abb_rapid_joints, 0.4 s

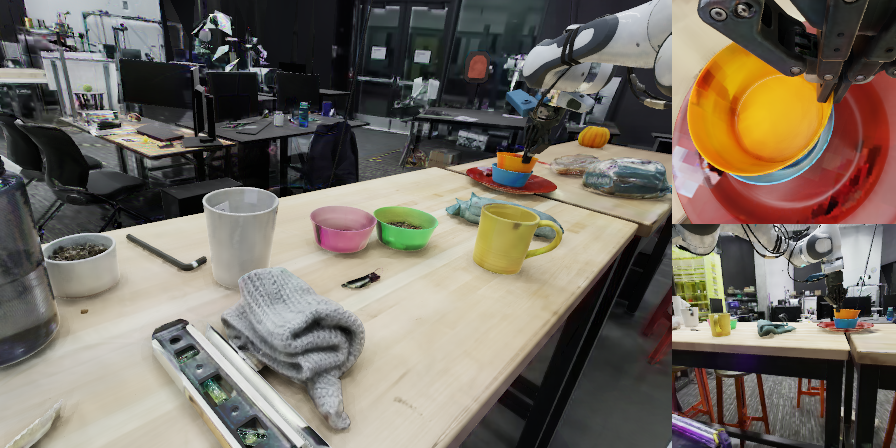R joints -32 32 -11 -72 8 118 86, 604 -502 102, 21 -15 -97, -74 62 -25, 5. Camera 118 571 295, 71 -58 -39, -60 -80 8
MoveAbsJ [-31.7,32.2,-10.7,-71.6,7.8,118.4,86.0], vmax, fine, tool0;
g_MoveTo 4.7;

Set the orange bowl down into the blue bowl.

MoveAbsJ [-31.3,31.4,-10.6,-75.9,8.0,123.2,85.7], vmax, fine, tool0;
g_MoveTo 0.0;
